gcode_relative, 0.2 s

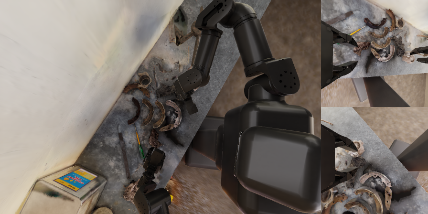R 208 -278 173, -21 -15 -97, 83 49 -26, 58. L 336 76 175, -15 -45 -88, -95 31 0, 51. Camera 330 -41 1087, 2 -16 -99, -99 -12 0

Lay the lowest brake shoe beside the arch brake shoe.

T1 G91 G1 X-1.1 Y-4.4 Z4.0 A0.0 B0.0 C0.0 S59.1
T2 G91 G1 X0.0 Y0.0 Z0.0 A0.0 B0.0 C0.0 S52.2
